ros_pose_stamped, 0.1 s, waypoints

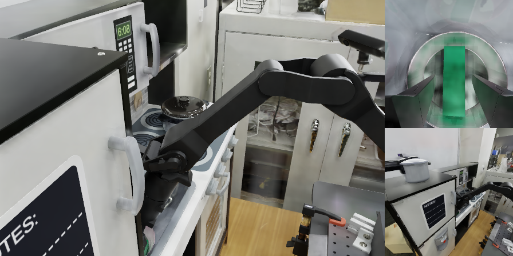R 523 134 -50, 42 16 -89, 18 -98 -9, 50. Camera 237 537 477, 30 -81 -50, -94 -35 0
pose: {position: {x: 0.5227, y: 0.1341, z: -0.0502}, orientation: {x: -0.970, y: -0.077, z: -0.221, w: 0.064}}
gripper: {position: 0.0502}

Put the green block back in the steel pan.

pose: {position: {x: 0.5074, y: 0.1178, z: -0.0002}, orientation: {x: -0.962, y: -0.051, z: -0.262, w: 0.052}}
gripper: {position: 0.0499}
